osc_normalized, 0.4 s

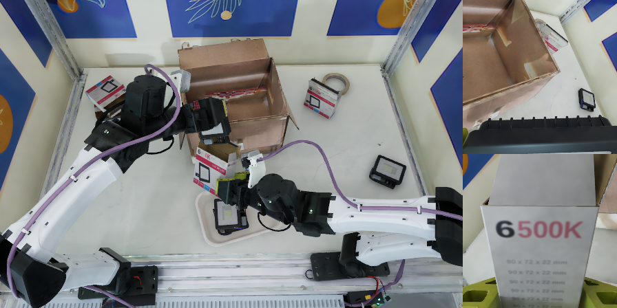R 188 12 196, 62 70 -35, 50 -69 -52, 37. L 301 43 332, 55 -69 -46, -38 -70 60, 90. Camera -175 18 942, 51 -3 -86, -7 -100 -1

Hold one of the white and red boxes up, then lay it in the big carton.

[0.001, 0.001, 0.000, 0.000, 0.000, 0.000, 0.44, 0.002, 0.000, -0.003, 0.005, 0.003, -0.006, -0.54]
